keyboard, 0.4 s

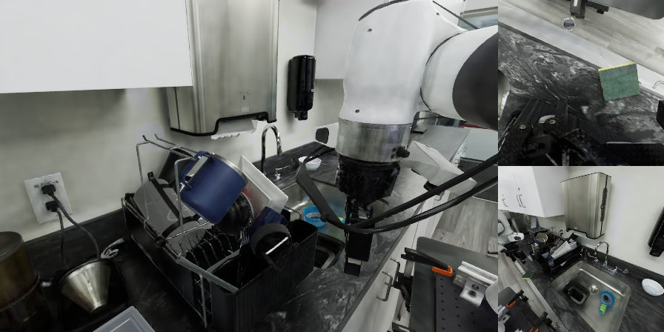R 161 270 327, -1 100 1, -36 0 -93, 87. Camera 472, 0 34 94, 100 1 0

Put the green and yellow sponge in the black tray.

> a19 f50 s19 i1 q6 j2
